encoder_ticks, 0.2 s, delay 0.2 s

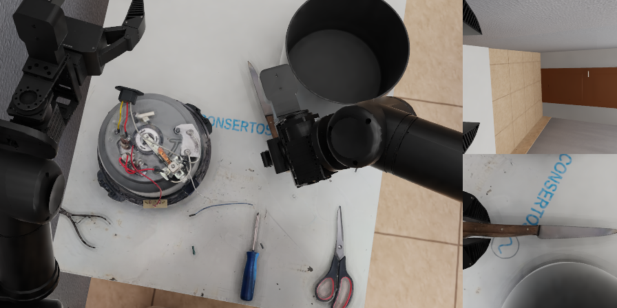R joints -93 -29 114 -96 -140 38 -48, 424 -61 52, 16 8 -98, 45 -89 0, 19. L joints -15 10 4 -135 11 70 -5, 581 231 290, 95 -14 -26, -15 -99 0, 94. Camera 206 -1 1023, 21 3 -98, 15 -99 0
986,1720,3344,958,450,2478,1506,19,1879,2158,2093,512,2176,2850,1995,94

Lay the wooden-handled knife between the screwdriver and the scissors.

1048,1611,3319,754,429,2328,1367,0,1879,2158,2093,512,2176,2850,1995,94
